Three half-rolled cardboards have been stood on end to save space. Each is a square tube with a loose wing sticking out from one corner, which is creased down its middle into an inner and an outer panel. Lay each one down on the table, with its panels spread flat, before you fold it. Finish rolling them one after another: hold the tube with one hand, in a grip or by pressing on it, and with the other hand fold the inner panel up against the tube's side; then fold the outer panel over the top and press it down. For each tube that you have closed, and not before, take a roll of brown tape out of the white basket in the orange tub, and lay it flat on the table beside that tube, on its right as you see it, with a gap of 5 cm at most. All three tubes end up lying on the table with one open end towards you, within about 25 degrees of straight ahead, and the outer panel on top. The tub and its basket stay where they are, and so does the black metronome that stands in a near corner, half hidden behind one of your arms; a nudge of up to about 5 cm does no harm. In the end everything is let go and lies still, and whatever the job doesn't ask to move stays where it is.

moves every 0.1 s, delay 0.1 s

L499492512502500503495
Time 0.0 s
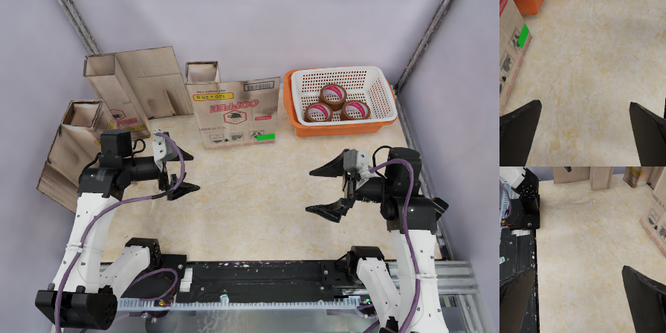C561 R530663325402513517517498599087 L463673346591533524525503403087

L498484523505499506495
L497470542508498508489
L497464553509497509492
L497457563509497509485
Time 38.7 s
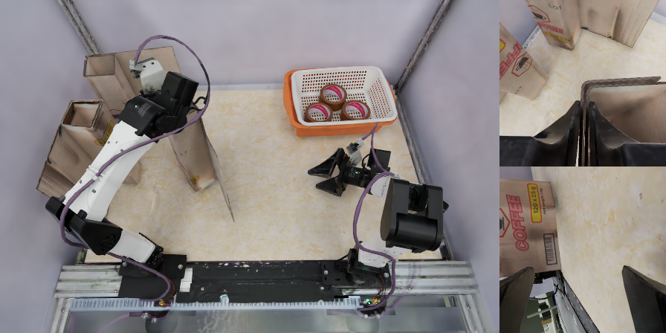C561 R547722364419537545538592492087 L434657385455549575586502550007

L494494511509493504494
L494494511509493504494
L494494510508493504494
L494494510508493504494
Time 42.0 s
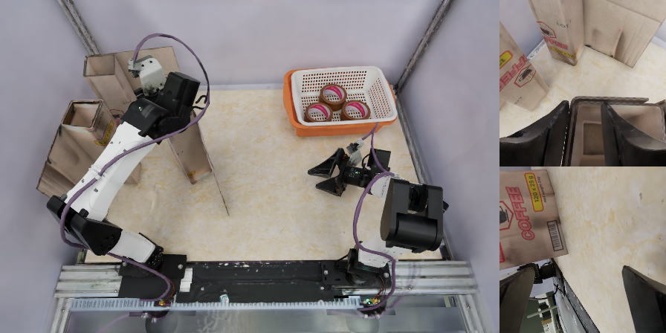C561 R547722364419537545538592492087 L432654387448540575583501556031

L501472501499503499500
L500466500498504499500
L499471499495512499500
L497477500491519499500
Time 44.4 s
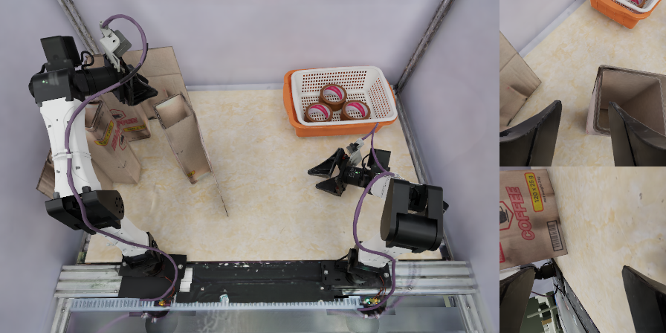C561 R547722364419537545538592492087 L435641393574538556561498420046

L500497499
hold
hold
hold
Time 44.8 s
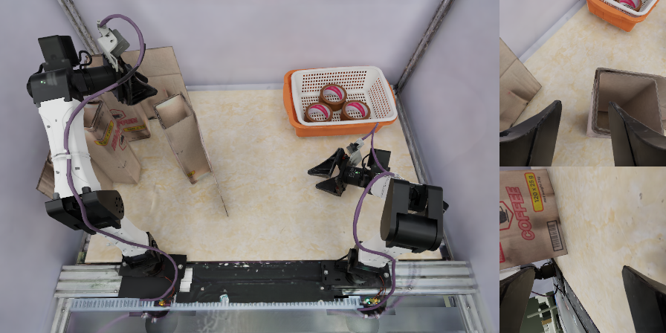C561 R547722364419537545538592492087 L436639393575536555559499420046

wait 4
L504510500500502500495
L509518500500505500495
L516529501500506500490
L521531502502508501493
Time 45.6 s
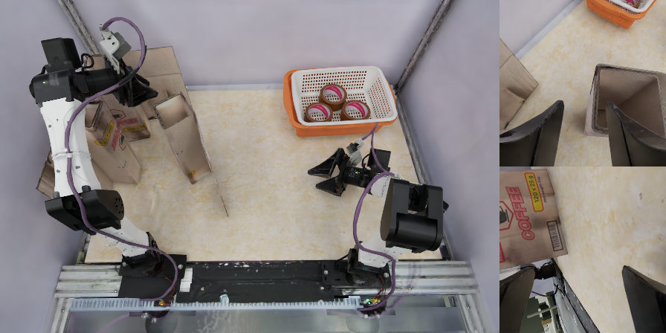C561 R547722364419537545538592492087 L436646393576538553559494419040

L526525503505507501493
L525519506508506501500
L520513508508503501500
L516509509507501501500
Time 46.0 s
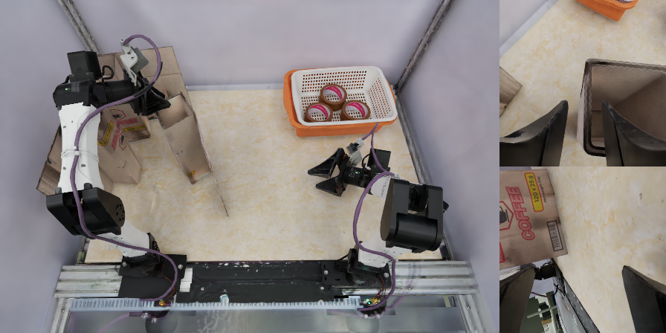C561 R547722364419537545538592492087 L442655393580538547553493415033

L510502508506499502500
L505501505504499502500
L502500503503498502500
L501500501502498502500
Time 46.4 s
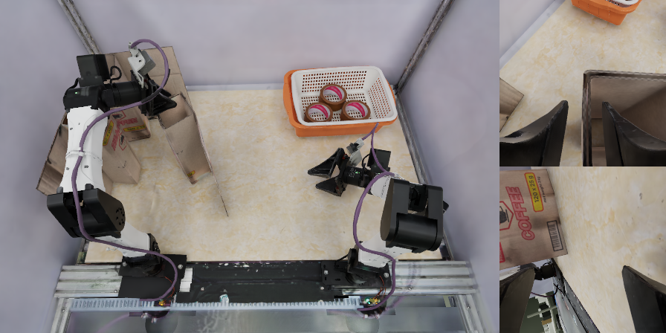C561 R547722364419537545538592492087 L445656395581536547551497414033

hold
L502501500
L502501499
L502500499
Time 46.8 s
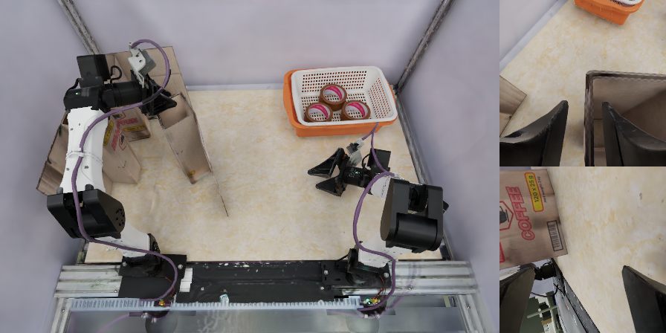C561 R547722364419537545538592492087 L445656396580537548552499415033

hold
hold
hold
hold
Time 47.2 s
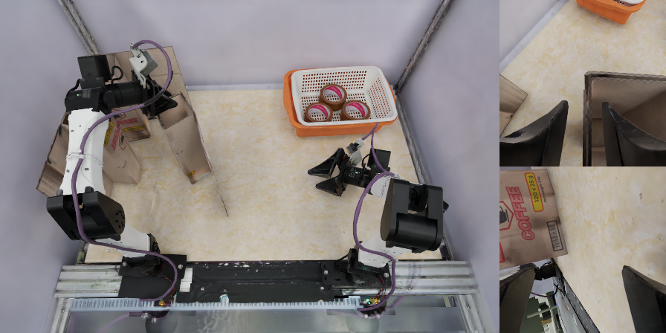C561 R547722364419537545538592492087 L445656396579537549553500415033

hold
L500500500500501499467
L500500500500501499467
L500500500500501499480
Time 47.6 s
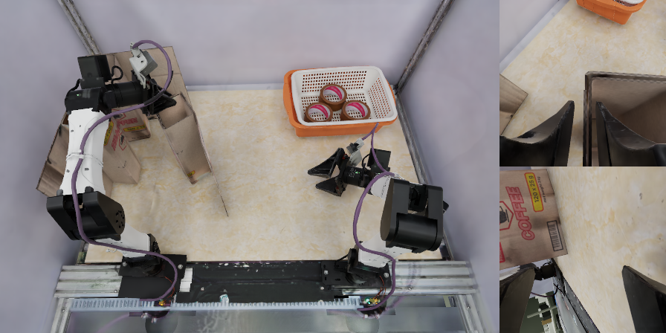C561 R547722364419537545538592492087 L445656396579537549553499415007

L500500500500501500494
L500500500500501500494
L500500500500500500494
L500496500
L500492500
L500486500
L500481500
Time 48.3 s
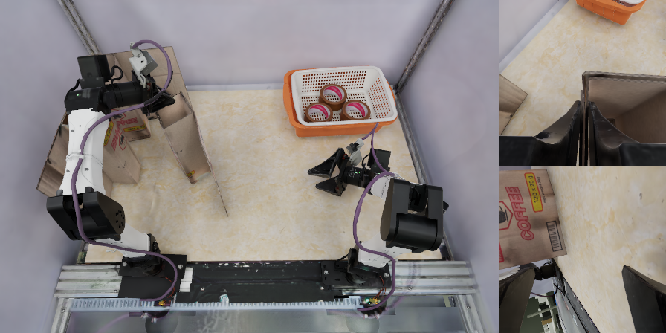C561 R547722364419537545538592492087 L445656395579537549553500415007

L500485501
L500494501
L500502500497500499494
L500503501497500499494
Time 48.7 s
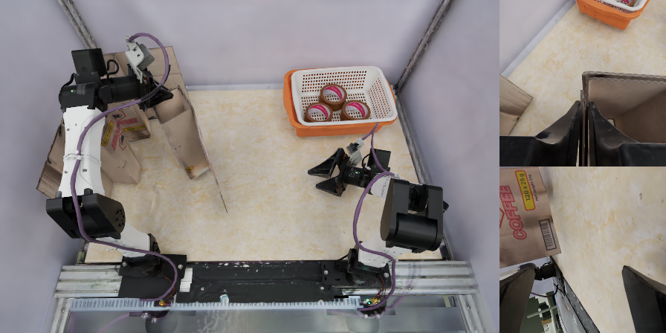C561 R547722364419537545538592492087 L445650395579536550553502415007

L500502502
L500502501
hold
L500497500
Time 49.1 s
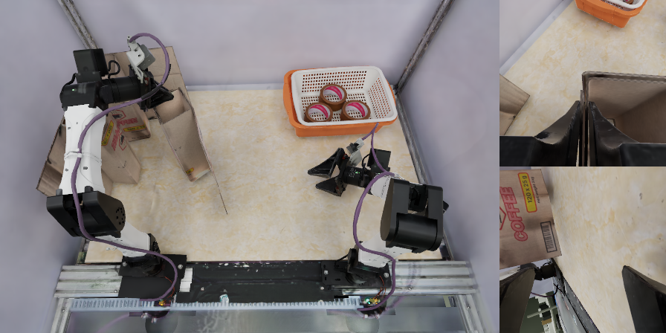C561 R547722364419537545538592492087 L445652396579537549553499415007

L500496500
L500497500
hold
hold
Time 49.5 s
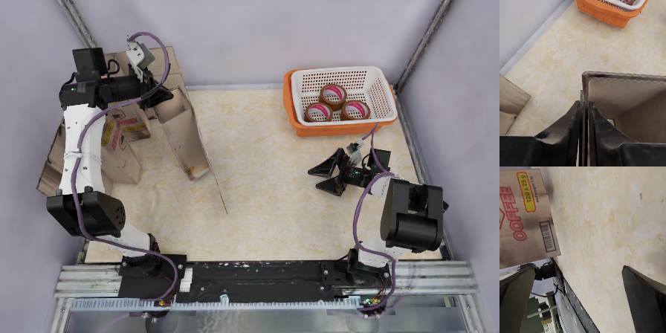C561 R547722364419537545538592492087 L445651396579537549553500415007

hold
L501498499496496501494
L501494498492492502494
L500494497485484504494
L500497496480478505494
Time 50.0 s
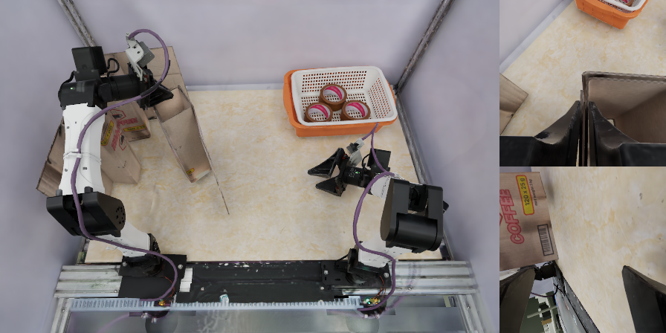C561 R547722364419537545538592492087 L446649395577539551557496418007

L499508494473473506494
L497518493467469506494
L496530493463466507494
L495539492461465508494
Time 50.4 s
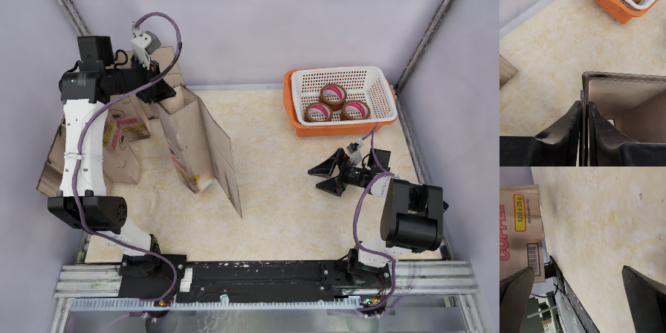C561 R547722364419537545538592492087 L448648394566551555570483431007

L495549489460466509494
L495552487461467510494
L496557485462468512494
L498558483463469514494
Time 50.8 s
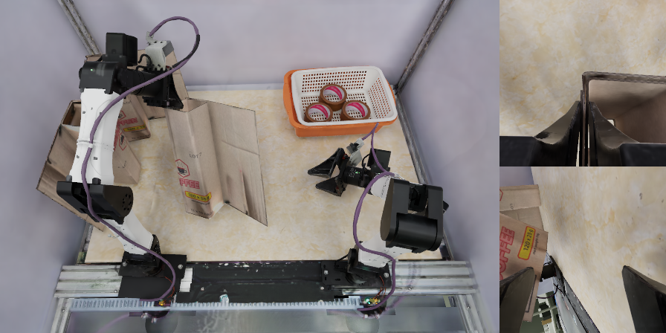C561 R547722364419537545538592492087 L450662393549574546586466462007

L499559481464471517494
L499560479464472520494
L498562476465474522494
L497561474466476524494
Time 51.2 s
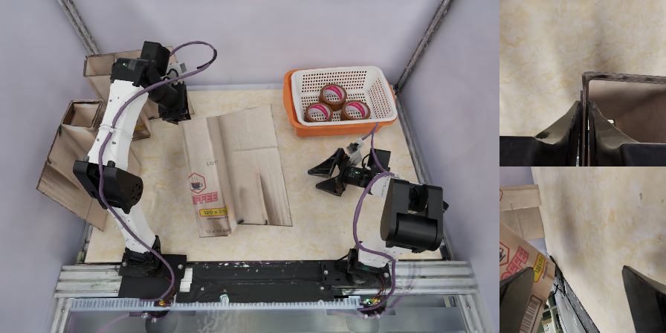C561 R547722364419537545538592492087 L453683388528594521596472500007

L494560476470480523494
L491561478472484521494
L488563486475489516494
L487562494478493512494
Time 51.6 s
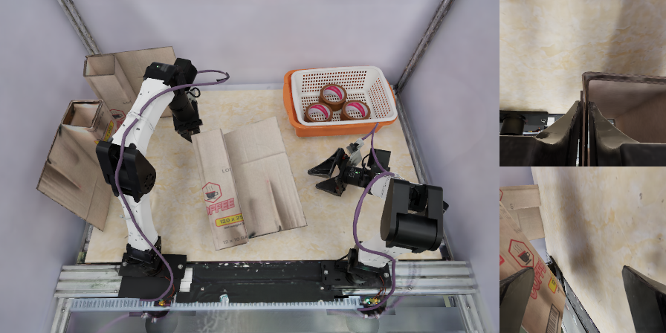C561 R547722364419537545538592492087 L454699384513599500597487520007

L488559501482497507494
L488556504484499504494
L488551505486500502494
L489546502487501500494
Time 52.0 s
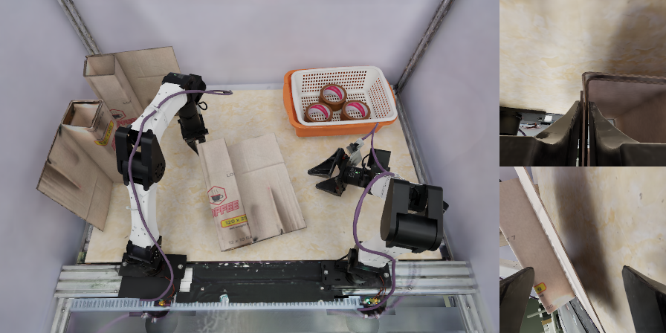C561 R547722364419537545538592492087 L453718385508598483596497526007

L491538499489502500494
L493533499491503499494
L492527499493504500494
L492524500495504501494
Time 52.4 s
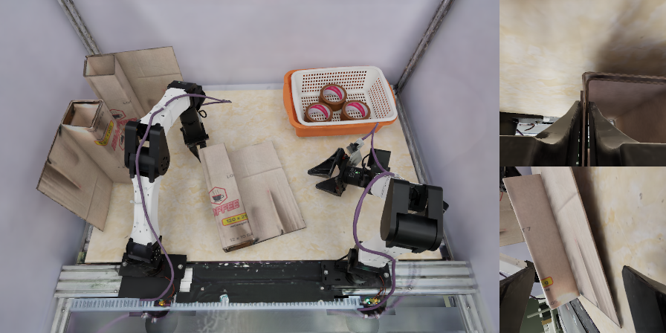C561 R547722364419537545538592492087 L452730386511595472596497528007

L491519501497504502494
L491514502499504503494
L491509502500504503494
L491507502501504504494
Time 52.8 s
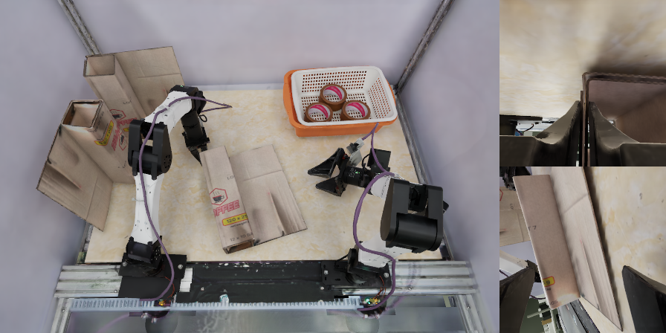C561 R547722364419537545538592492087 L452735385514594467596496528007

L490506502501504504494
L490505502501504504494
L490505502501504504494
L490505502501504504494
L491505502501503504494
L491504502501503504494
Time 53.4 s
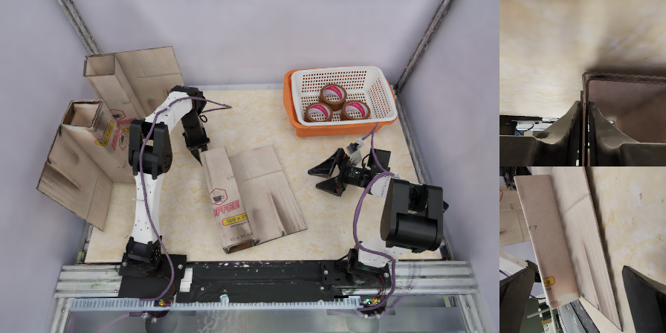C561 R547722364419537545538592492087 L452736385514593467596496528007

L491503502501503503494
L491503502501503503494
L492502502502503503494
L493502502502503503494
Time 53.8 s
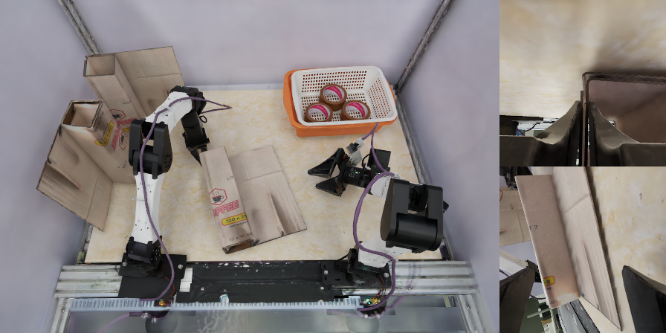C561 R547722364419537545538592492087 L452736385513593466596496527007

L495501501501502503494
L495501501501502503494
L495501501501502503494
L496501501501502503494
L497501501501501502494
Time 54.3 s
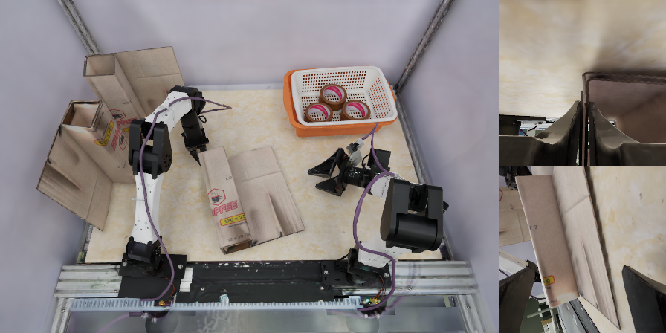C561 R547722364419537545538592492087 L451736385512593466596497527007

L497501501
L498501501
L498501501
L498501501
L499501502
L499501501
L499501501
L498501502
R485503497500491497500 L499501501
R470506495500483495500 L499501501
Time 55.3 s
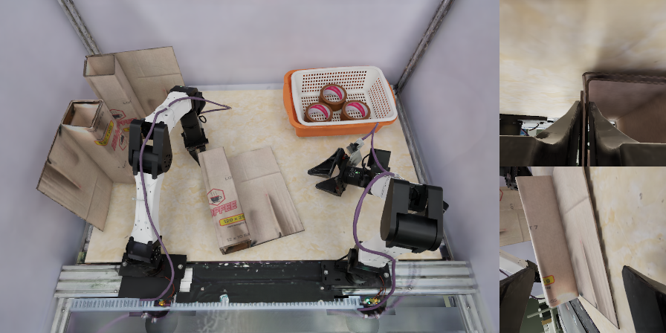C561 R547722364419537545538592492087 L451736385511593466596498526007

R458509493501476492500 L501500500501501496494
R454514491500474490500 L502499498501501490494
R457518489499475489500 L504496498504503483494
R459519489499475488500 L506493498506503476494
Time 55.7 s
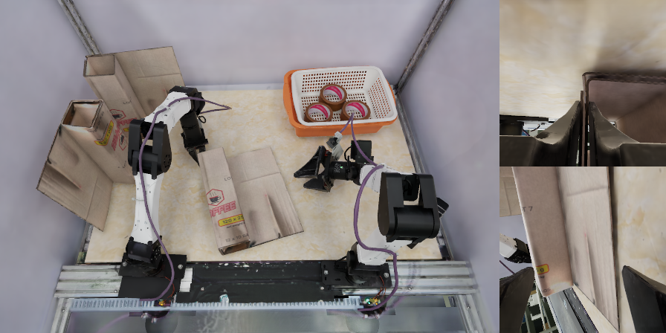C561 R533722363412540526543590504087 L450736385512593467597496525007

R471518491498483490500 L509491500507504471494
R482517492498490493500 L515489502509504466494
R494515492498497496500 L520487504509504466494
R498513496498500498500 L522486505509503466494
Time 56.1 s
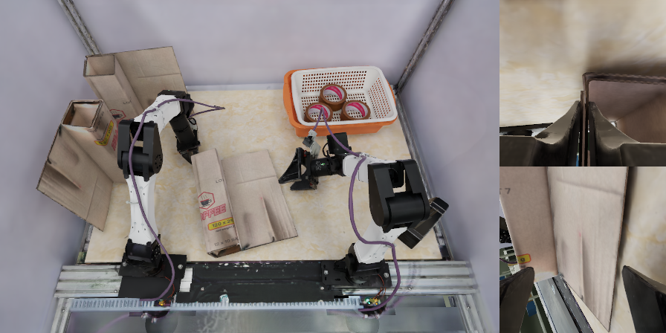C561 R523724360412546509547588513087 L447736383525592470596481522007

R497512496497500500500 L524486506508503472494
R495511495496500502500 L524485506507502476494
R483509492495500505500 L524485506505501480494
R472507488495500507500 L523485506505500483494
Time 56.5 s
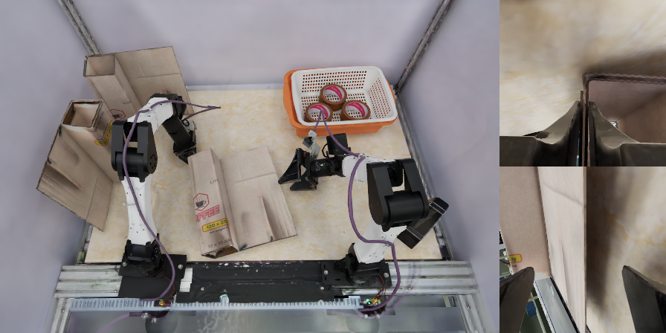C561 R523726360411545510546588513087 L447736383535589472593469519007

R463506486495499509485 L522486506504499486494
R460506489496500509485 L522486506503498488494
R467507495498501507469 L521487506502498491494
R474507498499501505479 L520488506501497494494
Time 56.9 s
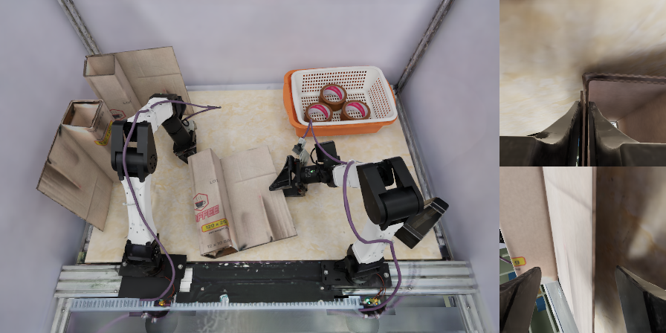C561 R511729355408540506540591509067 L447736383536589472593468518007

R484504502500502503466 L520490506499496501494
R492504504501503501479 L518492506497495507494
R496505502500503500467 L517496506495494513494
R498508501499502499480 L514501505492492516494
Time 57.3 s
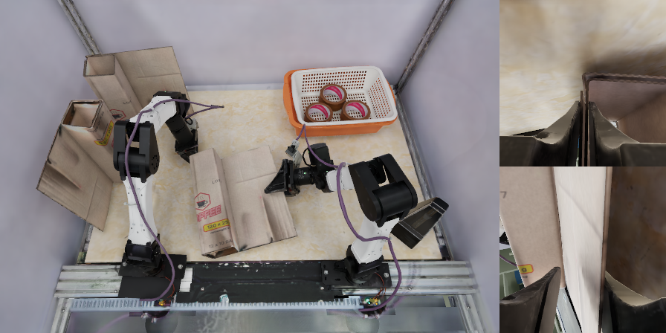C561 R508728355407536507537593509028 L448734384526592472596477516007

R497504499499501499486 L511506504491490516494
R495499498 L509506503491489515494
R490488497499501497500 L509504502494490510494
R486477496500501496500 L510502502496490506494
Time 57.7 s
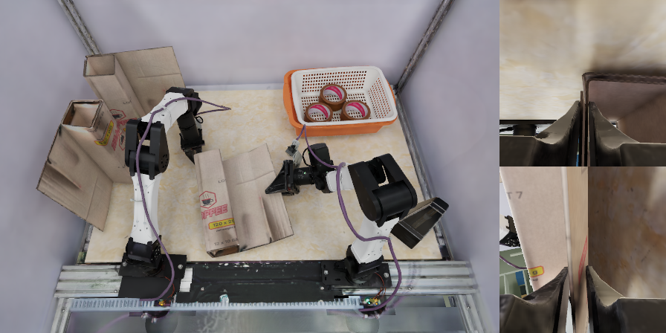C561 R508728355407536507537593509014 L448736385511594467598495518007

R479464495501501495500 L510502500497491502494
R473454497502502494500 L510502500498491500494
R465452495502502491519 L512502501498492499494
R461454493501503488519 L512502501498492499494
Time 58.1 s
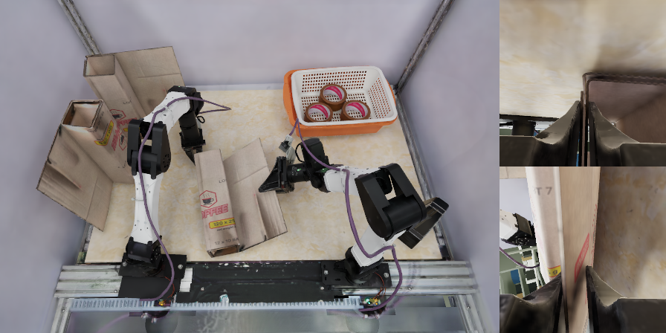C561 R501717353408539506539591513017 L447736385508594466598499520007

R457459491501505483539 L512502501498492499494
R456465490501506479526 L512502501498493499494
R458476491501507477540 L512501501498493498494
R462486492501508477525 L511501500499493498494
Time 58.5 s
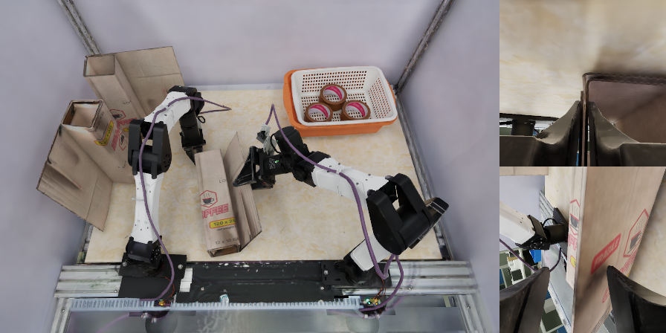C561 R484701349412548505548586519060 L447736385507594465598501520007

R470504495500509480523 L511501500499494497494
R474519497498509483508 L511502500499494496494
R480531499497508487505 L511501500499494496494
R480532501498507491500 L511501500499494496494
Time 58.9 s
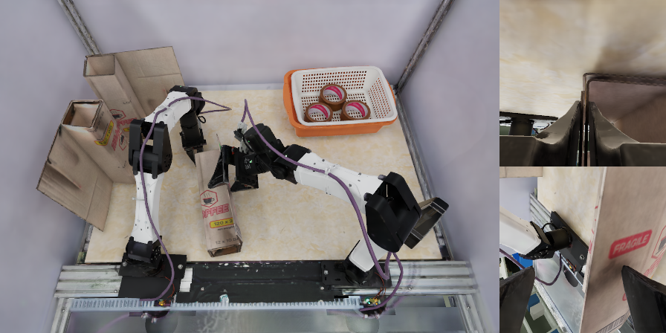C561 R473697345420559508559578521086 L447736385506594465598502521007

R482528503500506495500 L511502500499495496494
R483523504501505497500 L511501500499495496494
R483519505503504499500 L511501500499495496494
R484520505503504500500 L511501500499495496494
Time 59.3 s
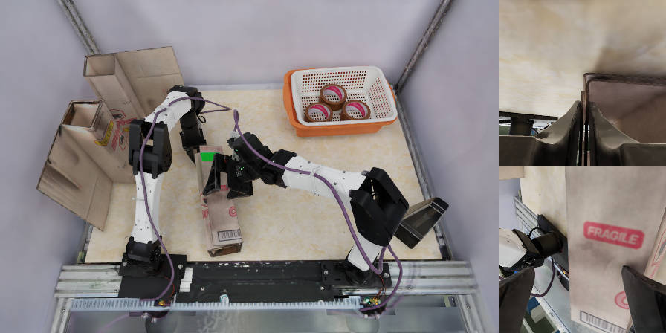C561 R468706343424565508565574517086 L447736385506594465598502521007

R484520503502503500500 L511501500499495496494
R484522502502503499500 L511501500499495496494
R484523500501503498500 L511501500499495496494
R483523498500503497500 L511502500499495496494
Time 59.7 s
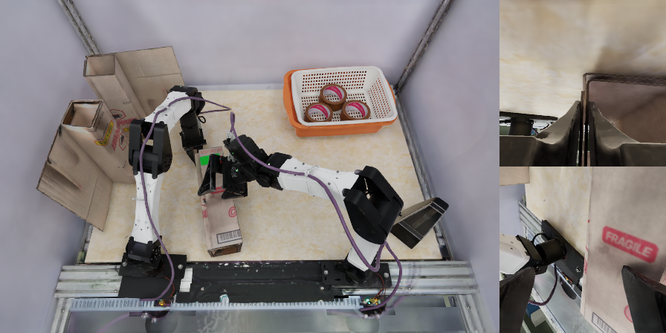C561 R464706344422561510562576518086 L447736385506594465598502522007

R482520496500502496500 L510501500499495496494
R482516495499502495500 L510502500499495496494
R483506495499502494500 L511501500499495496494
R486496495499502494500 L511501500499495496494
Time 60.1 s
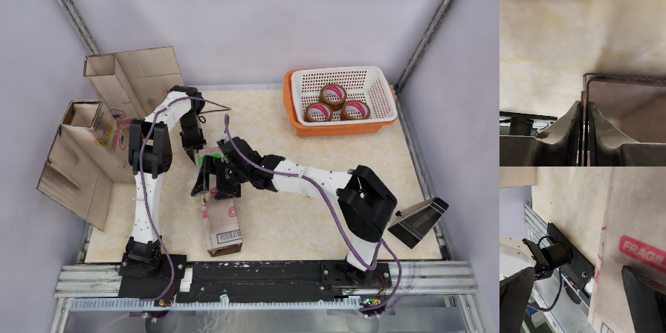C561 R460705343421560510561577519086 L447736385506594465598502522007

R492485497499503494500 L511501500499495496514
R497474501500503496500 L511500500499496496513
R502475504500504497500 L510499500499496495517
R506479504500503497500 L508493489494498495507
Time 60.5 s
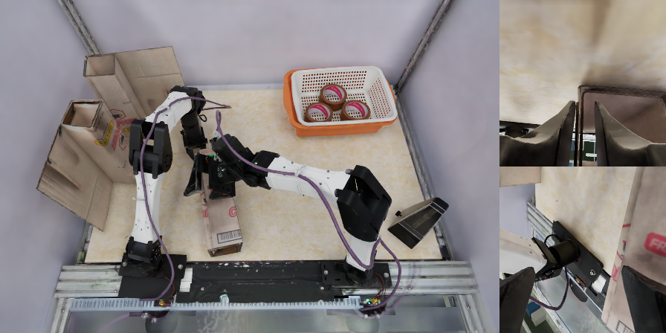C561 R456700341422562509563576518086 L448738389506596471597501524019

R507488503500503497500 L506489484492498495505
R506490503501503498500 L505488482491499495500
R504490504502503499500 L505488482491499495500
R502489504502503500500 L505488481491499495500
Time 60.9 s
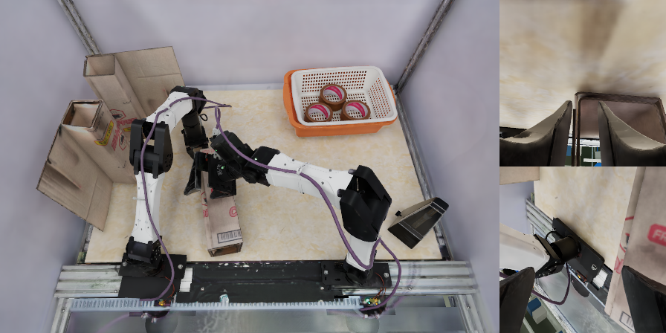C561 R458699341425565508565574517086 L449739390506596473597501525025

R501488505503503501500 L504488482491499496500
R500487506503503501500 L503489483492499496500
R500487506503503502500 L502490485493500497500
R500489505503502502500 L501492490495500498500
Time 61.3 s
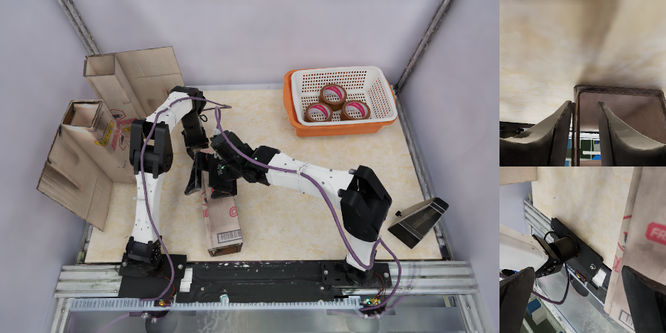C561 R458697341425565510566573516086 L450738387509594468597499526025

R500494502 L499494493
L498496497
R499502501 L498498500
R499503501 L498499502
